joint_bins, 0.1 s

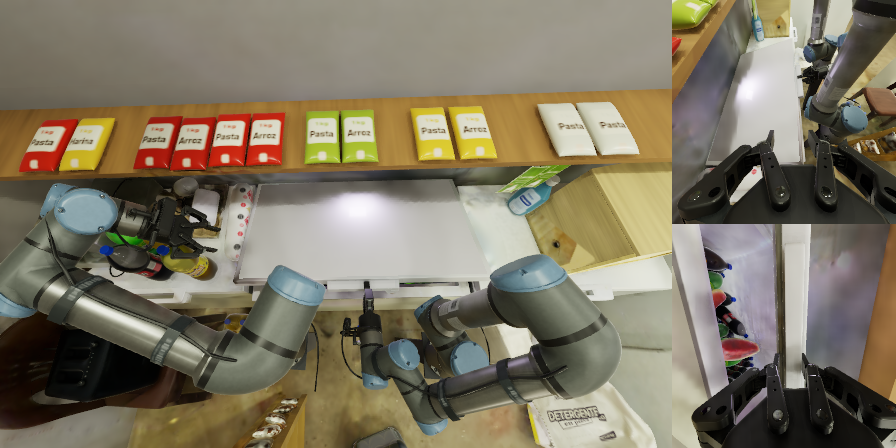R joints 32 -80 -145 -96 34 55, 221 8 647, 93 7 -35, 35 2 94, 34. L joints -21 -82 -79 -146 74 159, 278 453 959, 5 -64 -76, -100 -7 0, 54. Camera 64 91 1627, 38 4 -92, 6 -100 -2

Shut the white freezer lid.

132 105 126 140 129 141 99 128 128 128 128 128 128 158
